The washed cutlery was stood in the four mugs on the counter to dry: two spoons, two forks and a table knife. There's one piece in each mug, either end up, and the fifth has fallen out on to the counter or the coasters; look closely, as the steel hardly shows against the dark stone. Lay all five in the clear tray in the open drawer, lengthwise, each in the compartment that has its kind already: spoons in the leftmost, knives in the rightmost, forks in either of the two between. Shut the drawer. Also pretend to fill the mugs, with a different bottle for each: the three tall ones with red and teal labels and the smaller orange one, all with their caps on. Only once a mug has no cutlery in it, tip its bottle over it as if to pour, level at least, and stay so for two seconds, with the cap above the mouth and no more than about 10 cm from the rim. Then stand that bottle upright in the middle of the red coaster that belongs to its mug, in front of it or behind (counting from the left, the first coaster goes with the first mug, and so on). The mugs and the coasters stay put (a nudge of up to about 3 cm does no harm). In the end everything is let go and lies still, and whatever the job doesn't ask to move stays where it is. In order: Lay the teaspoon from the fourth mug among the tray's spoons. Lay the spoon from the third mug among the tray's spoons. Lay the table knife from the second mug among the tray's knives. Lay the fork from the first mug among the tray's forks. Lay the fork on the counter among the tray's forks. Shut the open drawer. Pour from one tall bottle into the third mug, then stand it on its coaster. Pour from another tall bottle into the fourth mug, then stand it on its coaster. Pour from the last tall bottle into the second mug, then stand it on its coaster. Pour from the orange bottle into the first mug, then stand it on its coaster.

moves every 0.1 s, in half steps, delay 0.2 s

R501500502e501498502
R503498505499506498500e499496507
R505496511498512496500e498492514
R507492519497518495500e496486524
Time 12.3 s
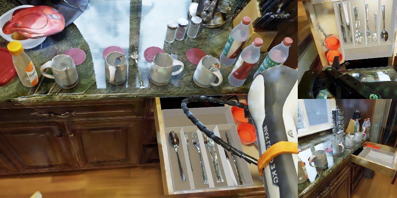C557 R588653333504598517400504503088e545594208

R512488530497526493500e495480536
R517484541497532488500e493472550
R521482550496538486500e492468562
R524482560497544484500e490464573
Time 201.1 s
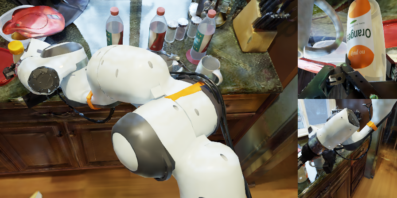C557 R410694405454562564419501441055e519610306

R501496497
R501496497
hold
R502472499
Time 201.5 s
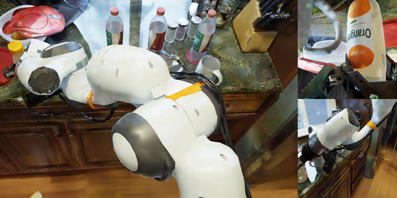C557 R410694405454562564419500441055e519610306

R503448501
R504416500
R505398497
R509428491
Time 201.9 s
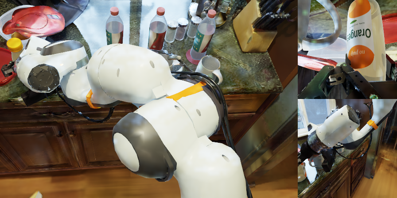C557 R409690405453561564419499441055e520608305

R516466488498498492490
R519500489498500490490
R518518491498502490490
R514520493498502490490
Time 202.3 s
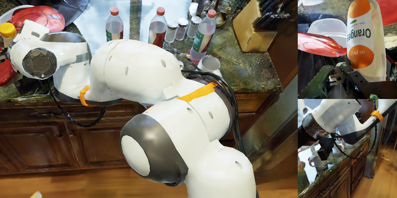C557 R408677405450559564420497440055e523605302

R514516496498502492490
R512508497499502494490
R508502498
R506498499
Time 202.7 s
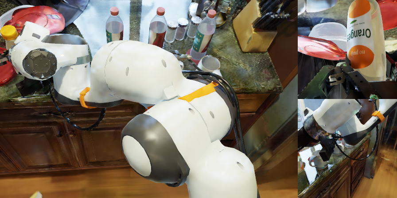C557 R410679405452561563420499440055e523604302

R504496498
hold
hold
hold
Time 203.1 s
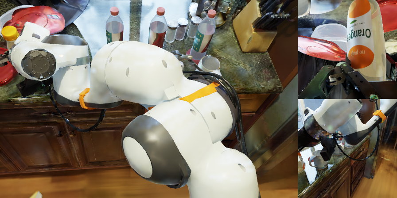C557 R410679404453561564419500441055e524604301

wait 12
R485474501501500484490
R471446500505500469490
R469426499509498454490
R475414499511496448490
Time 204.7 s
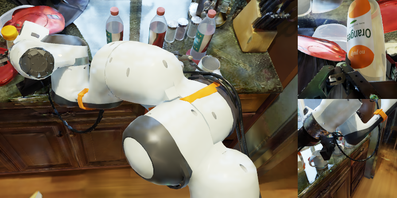C557 R411679404455562564419501441055e524603301

R500422504512496446490
R519432511514496445490
R539450517514498445490
R551462518512498446490
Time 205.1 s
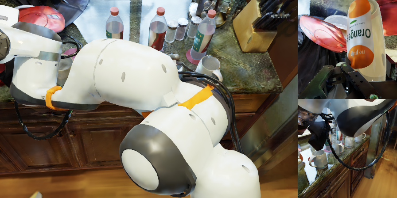C557 R407668403471569566422523441055e522602298

R560474518511498444490
R564480518511498444490
R567486519513498443490
R569488520516496444490
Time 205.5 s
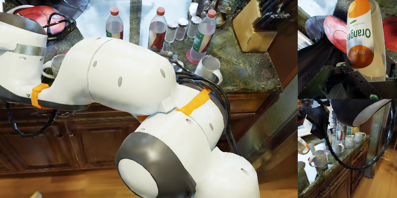C557 R416662405492571570435550443055e520601295

R572490521517496443490
R575492522517496443490
R577498519516496441490
R578502516516496441490
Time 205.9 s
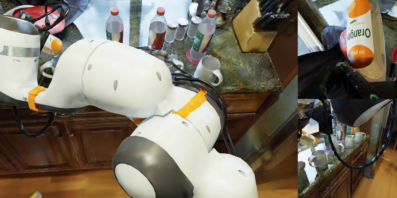C557 R426662407511567574452569445055e518601294

R579504513516496441490
R579504513516496441490
R581506512515496442490
R583508512516496444490
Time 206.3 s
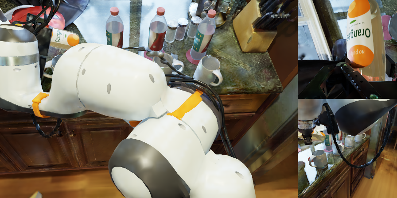C557 R438665409528557577475582449055e517601294

R581510512516496446490
R576508511514496451490
R563506508513496456490
R549502506512496464490
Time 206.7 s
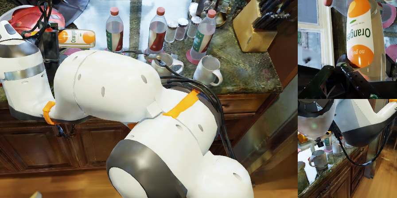C557 R450668411542543580499589454055e517601294

R537498504510496471490
R528498502509496476490
R521496503508496481490
R517494503508494483490
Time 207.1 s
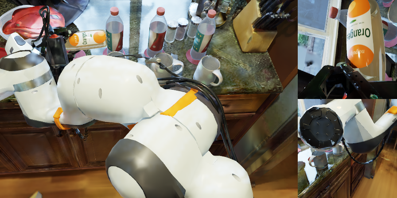C557 R459671412548533581514589456055e517601294

R513494505508494485490
R513494505507496486490
R513494505507496486490
R509492505507496488490
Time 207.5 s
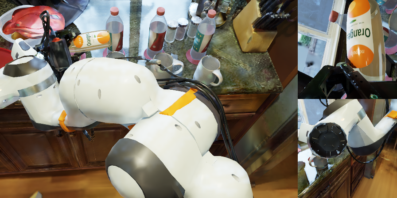C557 R462673412550528582520588458055e517601294

R504490503506496490490
R499488503506496493490
R495488503506496493490
R495486503506496495490
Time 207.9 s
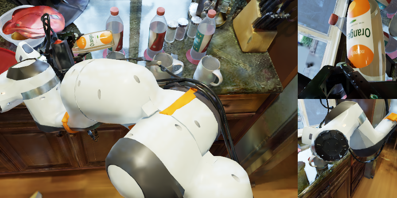C557 R464674412551526582524588458055e517601294

R495486503505496496490
R495490503
R498492501
R498494501
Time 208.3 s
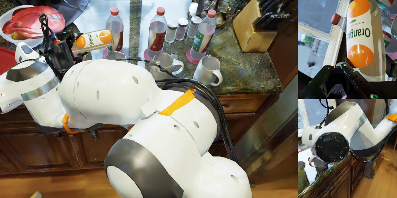C557 R464673412550524583526588460055e517601294

hold
hold
hold
hold
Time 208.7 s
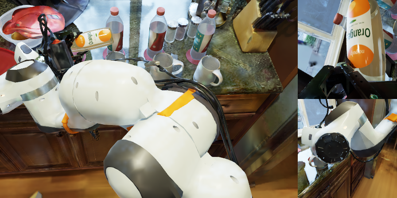C557 R464672412550523584526588461055e516601293

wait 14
R494488505497500517490
R486474509495502531490
R480468514492502548490
R475466518491504555490
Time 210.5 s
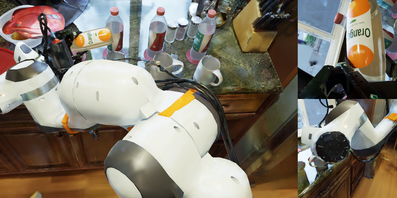C557 R463671412549524584525588460055e517601293

R471474523491506560490
R468484526491506560490
R467496529489506561490
R466504531489506561490
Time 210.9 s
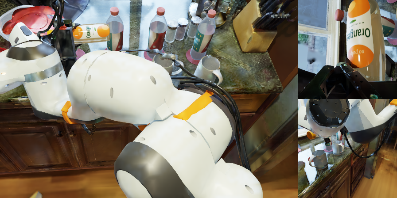C557 R460666414543537583507590457055e521598291

R467510533489508561490
R467512533489508561490
R468516535489508561490
R468520535489508561490
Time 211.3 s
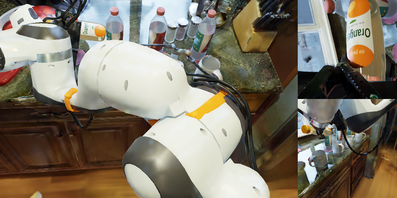C557 R456664418531551580482586452055e524597291

R471526536489508561490
R471530536489508561490
R473534537489508561490
R473540537487508561490
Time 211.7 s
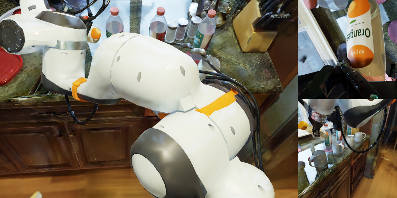C557 R452665422514563577455573448055e527597294

R475544536486506560490
R477546535486506560490
R480548534486508560490
R481550531484508560490
